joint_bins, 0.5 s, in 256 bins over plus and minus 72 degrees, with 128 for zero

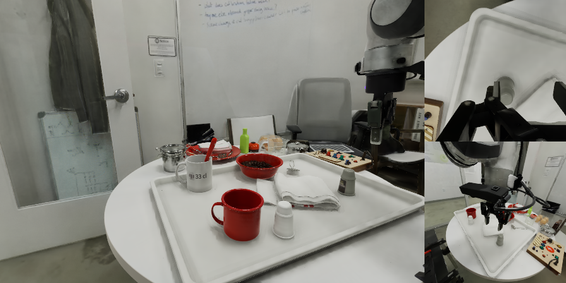R joints -5 -4 -14 -148 -6 140 -23, 399 -135 185, -8 -2 -100, -18 98 -1, 61. Camera 134 490 327, 85 -46 -26, -48 -88 -2

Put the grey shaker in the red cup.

129 139 129 133 136 137 118 171
